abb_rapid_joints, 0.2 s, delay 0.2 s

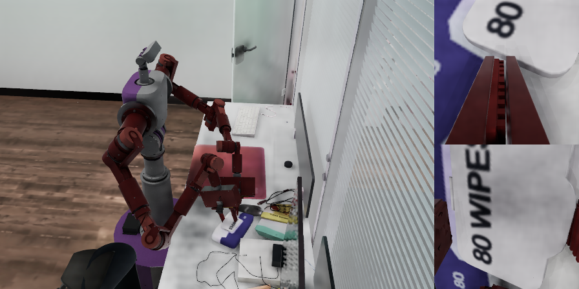R joints 140 -49 -121 -117 47 122 147, 423 -374 63, 33 -17 -93, -89 27 -37, 53. L joints 19 115 -1 -50 -80 44 14, 454 -321 49, 5 -67 -74, -100 -7 -1, 0. Camera 493 -1560 1264, -8 82 -56, 99 10 0
T_ROB_R: MoveAbsJ [140.1,-48.7,-121.0,-117.0,47.4,121.5,147.4], vmax, fine, tool0;
T_ROB_R: g_MoveTo 53.2;
T_ROB_L: MoveAbsJ [19.1,115.2,-1.0,-50.5,-79.6,44.4,13.7], vmax, fine, tool0;
T_ROB_L: g_MoveTo 0.0;

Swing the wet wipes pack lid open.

T_ROB_R: MoveAbsJ [143.9,-49.1,-119.4,-114.8,48.9,124.3,145.2], vmax, fine, tool0;
T_ROB_L: MoveAbsJ [19.1,115.1,-1.2,-50.1,-80.3,44.9,14.5], vmax, fine, tool0;
